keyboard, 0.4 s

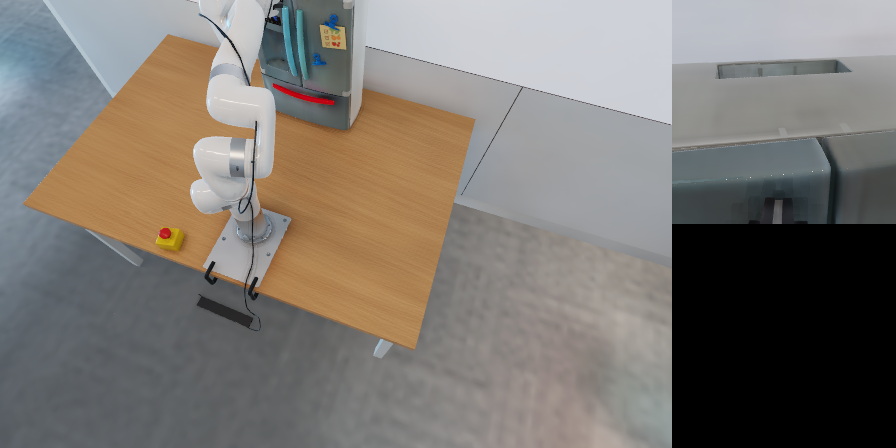R -176 703 1119, 48 42 77, 85 1 -53, 0. Camera 1257, 0 89 45, 100 1 0

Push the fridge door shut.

> a11 r3 s26
